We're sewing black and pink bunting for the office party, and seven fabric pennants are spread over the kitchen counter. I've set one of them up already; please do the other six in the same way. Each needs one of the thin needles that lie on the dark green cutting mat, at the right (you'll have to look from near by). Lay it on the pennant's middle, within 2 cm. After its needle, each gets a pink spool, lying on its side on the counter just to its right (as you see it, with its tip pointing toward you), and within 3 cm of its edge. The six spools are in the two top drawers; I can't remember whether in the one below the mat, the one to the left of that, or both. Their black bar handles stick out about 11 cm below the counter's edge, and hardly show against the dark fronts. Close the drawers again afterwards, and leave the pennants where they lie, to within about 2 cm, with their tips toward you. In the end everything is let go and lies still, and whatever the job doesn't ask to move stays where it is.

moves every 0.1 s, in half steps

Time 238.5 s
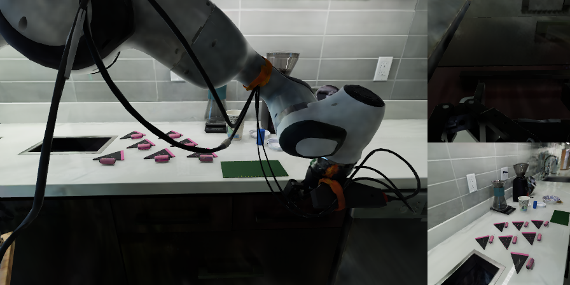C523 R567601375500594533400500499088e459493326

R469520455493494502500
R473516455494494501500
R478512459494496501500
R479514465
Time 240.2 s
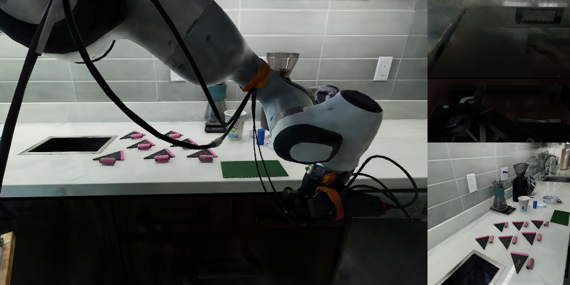C523 R562603369498595531400499496088e458490325

R504500501
R504500501
hold
hold
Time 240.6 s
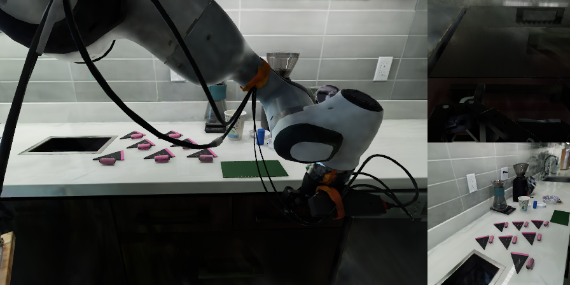C523 R563603370498595531400500496088e458490325

hold
hold
hold
hold
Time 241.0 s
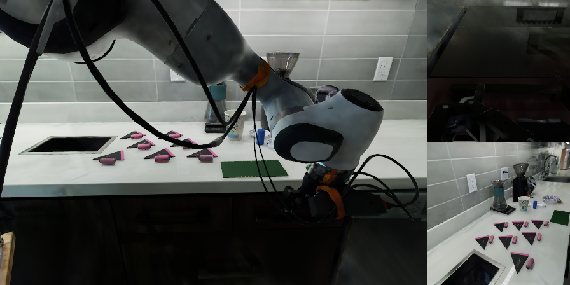C523 R563603370498595531400500496088e458490325

done
